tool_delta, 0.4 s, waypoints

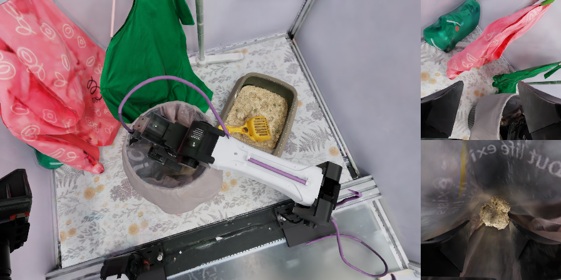R -103 587 128, -44 88 19, 39 0 92, 61. L -349 353 2, -58 30 76, 50 -61 62, 87. Camera 767, 0 96 27, 100 0 0

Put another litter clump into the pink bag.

R548500368500540500501 L500500500500500500500
